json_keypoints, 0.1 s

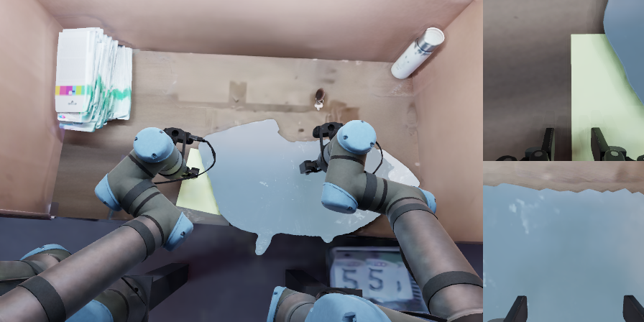R 425 -270 22, 0 0 -100, 17 -98 0, 88. L 388 166 27, 0 0 -100, -15 -99 0, 37. Camera 221 -50 916, 24 3 -97, 5 -100 -2
{"right": {"points": [424.8, -270.4, 141.8, 415.2, -217.4, 21.8, 434.0, -323.4, 21.7]}, "left": {"points": [387.8, 165.5, 147.0, 383.7, 137.8, 26.9, 392.2, 193.8, 27.1]}}

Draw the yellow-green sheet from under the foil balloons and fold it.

{"right": {"points": [424.2, -270.5, 139.1, 414.3, -217.5, 19.1, 433.2, -323.5, 19.1]}, "left": {"points": [387.4, 165.9, 144.3, 383.3, 138.6, 24.2, 391.7, 194.4, 24.5]}}
